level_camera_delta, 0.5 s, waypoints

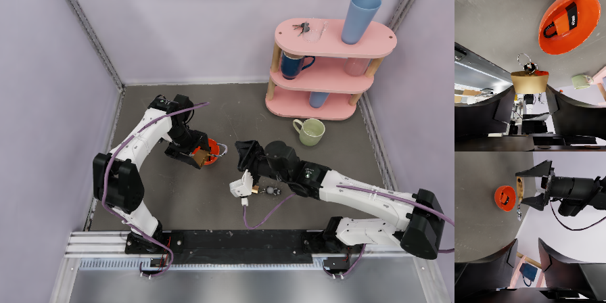R 15 707 398, -79 42 45, -39 -91 18, 48. L -120 790 418, 22 97 -9, 48 -3 88, 66. Camera 949, -3 87 49, 100 4 0

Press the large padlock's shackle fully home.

R485515508501500497501 L502490500503500497460
